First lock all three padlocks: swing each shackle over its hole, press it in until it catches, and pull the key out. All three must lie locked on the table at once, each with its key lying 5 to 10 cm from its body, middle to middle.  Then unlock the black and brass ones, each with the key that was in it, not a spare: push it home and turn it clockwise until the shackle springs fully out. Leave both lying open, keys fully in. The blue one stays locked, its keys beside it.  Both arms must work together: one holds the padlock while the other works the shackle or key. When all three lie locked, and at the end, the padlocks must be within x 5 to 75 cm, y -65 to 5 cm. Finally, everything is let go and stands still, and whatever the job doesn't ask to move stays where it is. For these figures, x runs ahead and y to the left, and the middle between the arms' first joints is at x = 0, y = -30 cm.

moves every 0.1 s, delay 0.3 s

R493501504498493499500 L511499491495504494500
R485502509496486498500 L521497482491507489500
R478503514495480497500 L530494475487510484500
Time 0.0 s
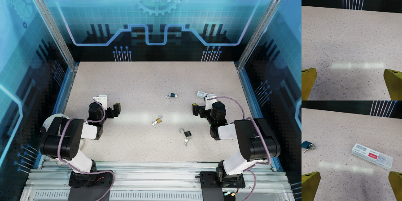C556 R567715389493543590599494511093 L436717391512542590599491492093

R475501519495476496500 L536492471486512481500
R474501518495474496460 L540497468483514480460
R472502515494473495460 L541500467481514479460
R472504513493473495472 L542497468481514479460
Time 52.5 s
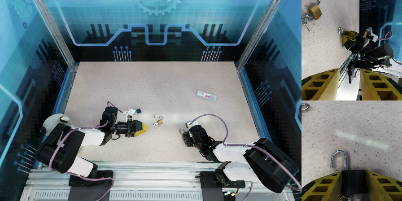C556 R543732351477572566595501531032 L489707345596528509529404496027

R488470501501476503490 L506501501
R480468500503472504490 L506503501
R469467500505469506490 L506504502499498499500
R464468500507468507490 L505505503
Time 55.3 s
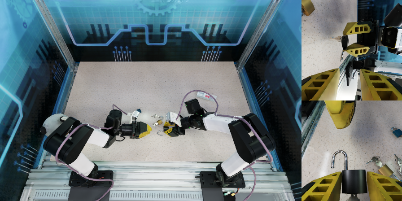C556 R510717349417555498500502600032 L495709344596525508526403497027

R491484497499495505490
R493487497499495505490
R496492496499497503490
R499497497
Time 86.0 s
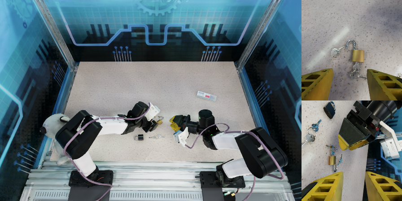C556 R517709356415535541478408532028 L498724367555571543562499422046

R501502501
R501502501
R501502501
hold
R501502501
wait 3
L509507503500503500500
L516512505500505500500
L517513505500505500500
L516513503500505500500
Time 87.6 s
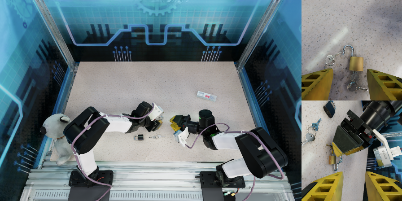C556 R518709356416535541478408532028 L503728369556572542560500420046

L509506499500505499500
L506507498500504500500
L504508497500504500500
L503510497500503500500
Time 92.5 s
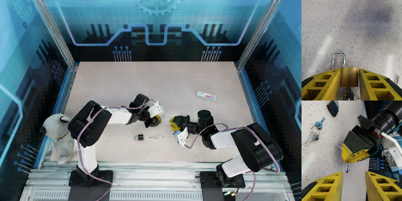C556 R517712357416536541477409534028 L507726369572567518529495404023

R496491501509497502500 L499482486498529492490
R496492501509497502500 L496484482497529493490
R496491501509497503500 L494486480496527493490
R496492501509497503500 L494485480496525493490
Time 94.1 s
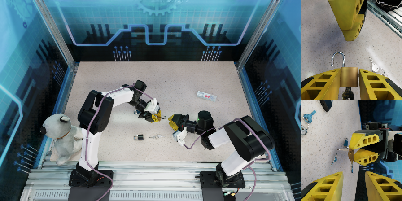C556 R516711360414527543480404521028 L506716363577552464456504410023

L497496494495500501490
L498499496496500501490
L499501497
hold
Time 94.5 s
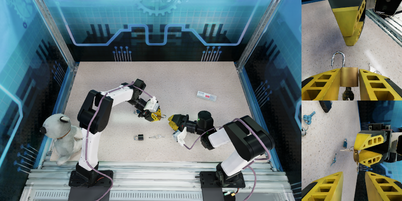C556 R516710359413526543480404520028 L506712363579548462456501410023

hold
hold
hold
R495498503505499497500
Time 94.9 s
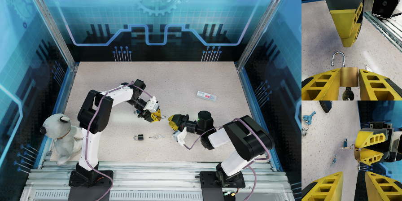C556 R516710359413526543480404520028 L506712362578548460456497410023

R491496505509498495500
R488496508511499494500
R487497512510500494500
R490499515507502495500
R494501514504503496500
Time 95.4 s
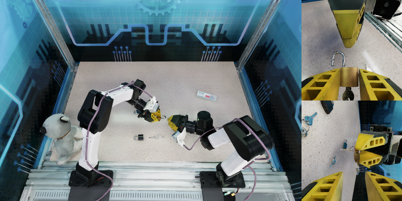C556 R514710358413526541478404515028 L506712362578548460456497410023

R495502513502504497500
R494502513502504498500
R492501514501504498500
R492498515502503499500
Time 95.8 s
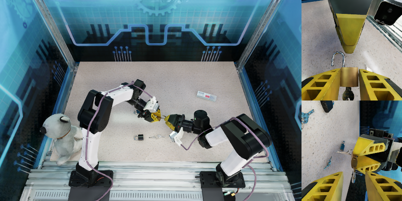C556 R511710360413526541475404508028 L506712362578548460456497410023

R494494514503503500488
R497495512503504500488
R498495510502504500493
R498495510502503500500
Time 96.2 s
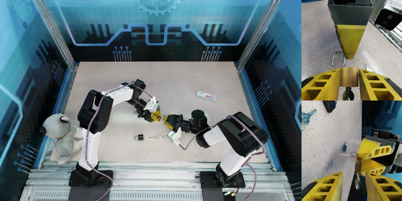C556 R509712361413528541473404509025 L506712362578548460456497410023

R499495510502503500500
R499495510502503500500
R499495509502503500492
R499497506501502500492
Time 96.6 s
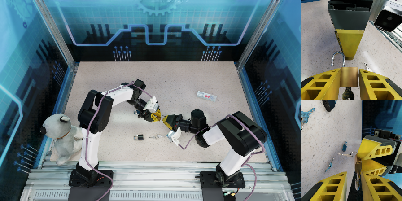C556 R509712361413528541473404509016 L506712362578548460456497410023

R500499503
hold
hold
hold
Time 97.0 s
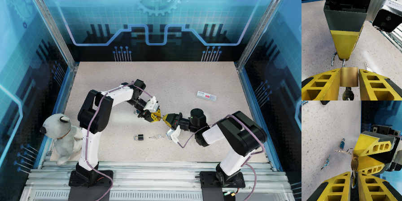C556 R509710363414527544473404507007 L506712362578548460456497410023

R500501500479506509500
R500501500459511519500
R500501499442516527500
R500501499433519531500
R500501499429520534500
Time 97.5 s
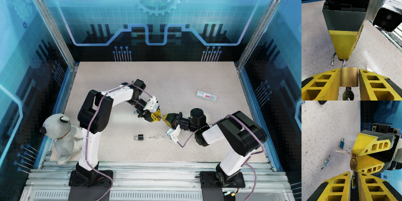C556 R509710364414527544477404515007 L506712362578548460456498410023

R500501499426521535500
R500500499425521535500
R500500499425521536500
R500500499425521536500
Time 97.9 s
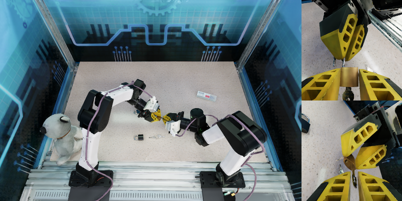C556 R508710363414528544511427567007 L506712362578548460456498410023

R500499499425521536500
R500499499425521536500
R500499499426521536500
R500499499426521536500
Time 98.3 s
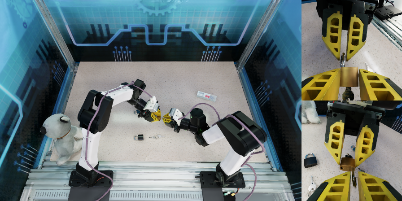C556 R508710363414527543540485590007 L506712362578548460456498410023

R500499500426521536500
R500499500426521536494
R500499500426521536494
R500499500446515526500
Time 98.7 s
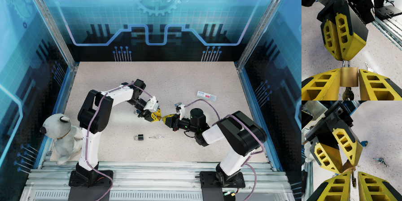C556 R508710363413526543548566557007 L506712362579548461456498410023

R501500500465510517500
R501500500480506509500
R500500500489503505498
R500500500494502503498
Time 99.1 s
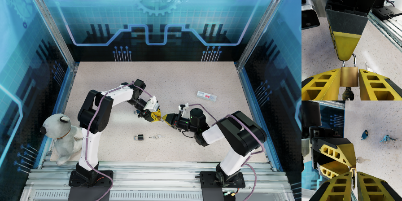C556 R508709363413526543529596501004 L506712362578548461457497410023

R501500500496501502498
hold
hold
hold
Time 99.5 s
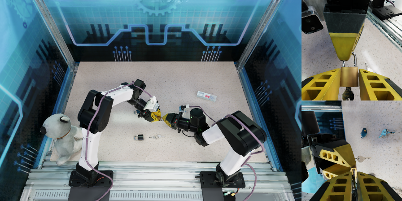C556 R508709363413525543522597488003 L506712362578548461457497410023

hold
R499500500 L502497497500501498490
R497500500499500501498 L505495495500502497490
R495500501 L508491493500503495490
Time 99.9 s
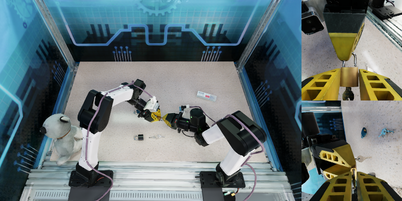C556 R508709363413525543522597486003 L506712362578548461457497410023

R493500502 L510487492499503493490
R493499503500499501498 L513483489498504491490
R492499503 L516479486498505489490
R493498502497500502498 L519475484497506487490
R492498501493501504498 L522471482497507485490
R492497501497500502498 L524468480496508483490
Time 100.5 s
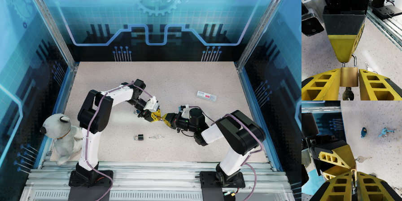C556 R507710364413526543521597485003 L506712362578548461457497410023

R491497501503498500498 L526465478496508482490
R490497502508497497498 L529462476496509480490
R490496502513495496498 L531459474496510479490
R489496502508496498498 L533455471495511477490
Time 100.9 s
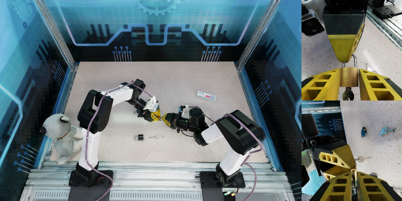C556 R507710364413525542520596483003 L506712362578548461457497410023

R488496501502498501498 L535452469494511475490
R488496501497499503498 L535452469494511475490
R490496501493501505498 L534453470494511476490
R490496501497499503498 L533453469494511476490
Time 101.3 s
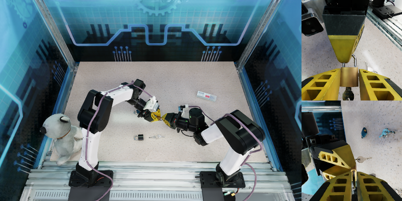C556 R507710364413526542522597486003 L506712362578548461456497410023

R490496501502498501498 L533453469494511476490
R490496501506497499498 L533453469494511476490
R490496501510496497498 L533453469494511476490
R491496501506497499498 L530458472494510479490
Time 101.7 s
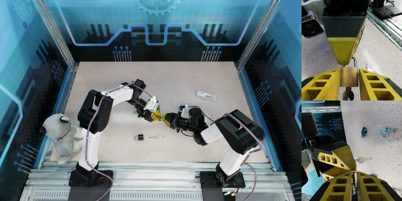C556 R506710364413526542521597484003 L506712362578548461456497410023

R492496501501499501498 L526463476495509481490
R495497501 L520472483497506486490
R497498501 L515480488498504489490
R497498501501500500498 L513482489498504491490
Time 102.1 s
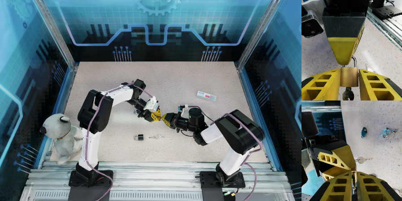C556 R506710364413526542521597485003 L506712362578548461456497410023

R498499501 L509487492499503493490
R499499501 L506491495499502495490
R500499501 L503494497500501497490
R501500501500501500498 L501497499500500498490
L499499500500500499490
R501500500 L498500501500500500490
R501500500500500500540
R501500500500500500540
R500500500501500500530
hold
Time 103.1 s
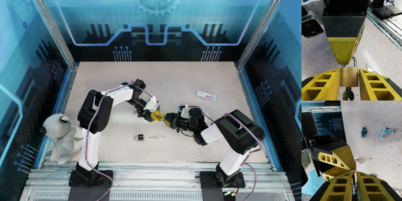C556 R506710364413525542521597485010 L506712362578548461456498410023

L500500499497499501490
L500500499498499501490
hold
hold
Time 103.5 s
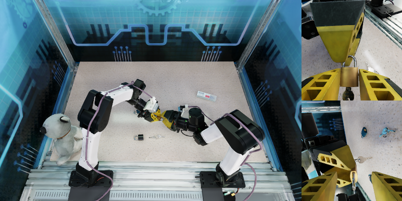C556 R506710364413525542521597484045 L506712362578548460455500411023

R500500500521494490500
R500499500540489481500
R500499500557484474500
R500499500565482470500
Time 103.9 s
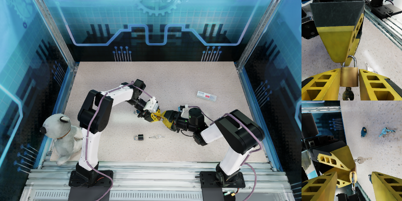C556 R506710364413526542522597486045 L506712362578548460455499411023

R501499500570480467500
R500499500572480466500
R500499500573479466500
R500498500573479466500
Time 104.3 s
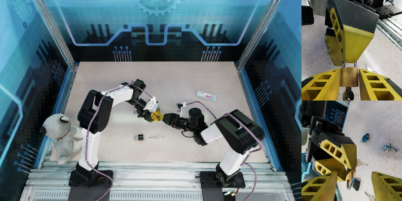C556 R506710363413526542542584534045 L506712362578548460456498410023

R500499499551483468500
R499500497528487470500
R498499496510493471500
R499500495500495472500
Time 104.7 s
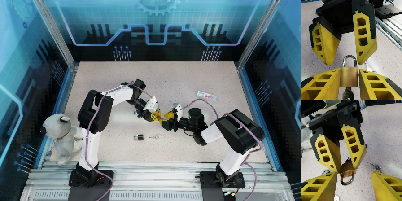C556 R506711363413528541549529583045 L506712362578548460456498410023

R502511491492497470500
R507521488487499468500
R510522486488500474500
R511518486491500482500
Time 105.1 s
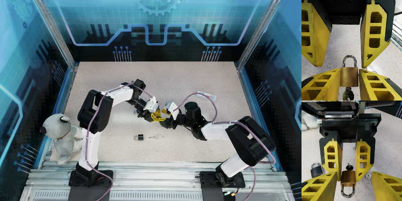C556 R504706365418540540544501590045 L506712362578548460456498410023

R512517485493500488500 L501497499
R509511489495500492500 L502497499
R506504492497500495500 L501497499
R504501493498500497500 L501498499
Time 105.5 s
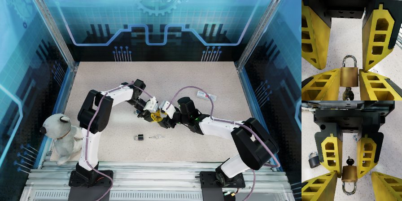C556 R504710364427558536544500590045 L505713362577550461456498410023

R503498495
R501496498
R500497499
hold
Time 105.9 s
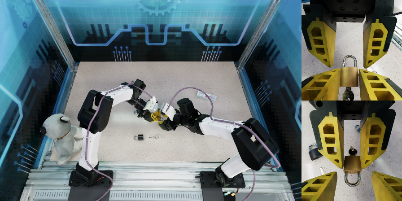C556 R506713362430563534544501590045 L506712362578548460456498410023

hold
hold
hold
R499499501500500500460
